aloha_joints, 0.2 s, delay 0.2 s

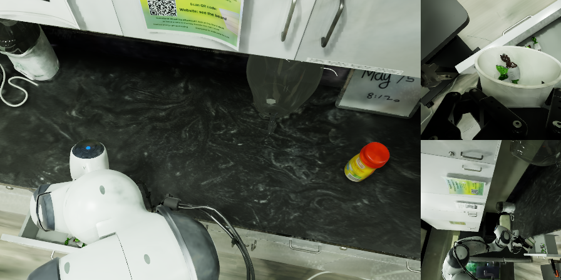R joints -19 21 45 -142 6 144 62, 348 251 47, -32 21 -93, 67 74 -7, 77. Camera 160 -94 1026, 44 0 -90, 1 -100 1
[-0.339, 0.359, 0.784, -2.471, 0.112, 2.509, 1.078, 0.87]

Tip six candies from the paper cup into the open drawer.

[-0.479, 0.339, 0.805, -2.394, 0.085, 2.234, 0.759, 0.86]
